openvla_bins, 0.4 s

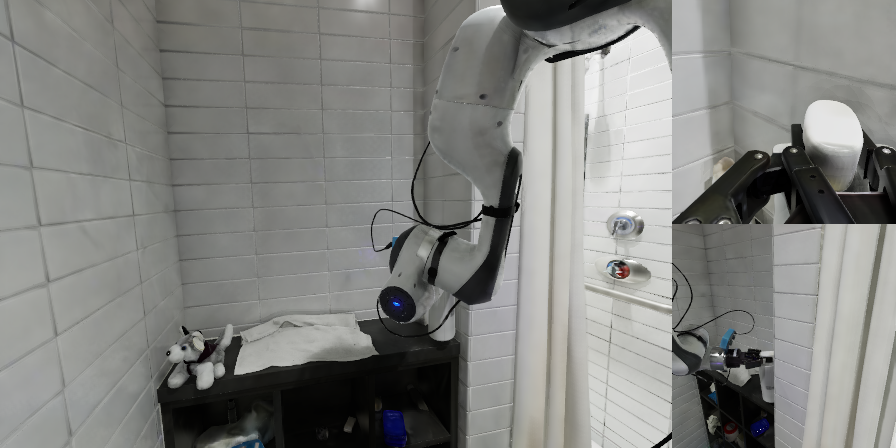R 295 121 751, 56 -7 83, 83 0 -56, 38. Camera 721, -3 -99 -10

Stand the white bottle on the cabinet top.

131 129 133 128 128 128 0
